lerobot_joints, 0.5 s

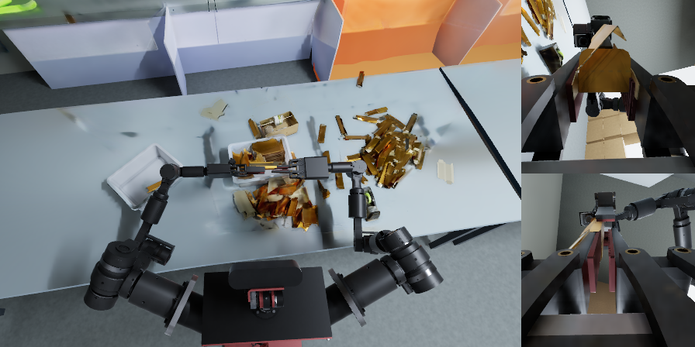R joints -78 90 123 -92 103 96 89, 456 -74 284, 0 100 2, -96 0 -27, 7. L joints 51 93 -92 -83 -89 64 -13, 455 -16 284, -1 -100 -2, -26 -1 96, 26. Camera -120 15 1313, 48 -2 -88, -5 -100 0
{"right_j1.pos": -77.8, "right_j2.pos": 90.0, "right_j3.pos": 123.0, "right_j4.pos": -92.1, "right_j5.pos": 103.0, "right_j6.pos": 95.9, "right_j7.pos": 89.5, "right_grip.pos": 8, "left_j1.pos": 51.1, "left_j2.pos": 92.7, "left_j3.pos": -91.8, "left_j4.pos": -83.4, "left_j5.pos": -89.1, "left_j6.pos": 64.2, "left_j7.pos": -13.0, "left_grip.pos": 30}

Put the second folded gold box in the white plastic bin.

{"right_j1.pos": -79.3, "right_j2.pos": 88.2, "right_j3.pos": 125.4, "right_j4.pos": -92.0, "right_j5.pos": 105.4, "right_j6.pos": 98.0, "right_j7.pos": 89.8, "right_grip.pos": 6, "left_j1.pos": 51.1, "left_j2.pos": 92.7, "left_j3.pos": -91.8, "left_j4.pos": -83.4, "left_j5.pos": -89.0, "left_j6.pos": 64.0, "left_j7.pos": -13.0, "left_grip.pos": 26}
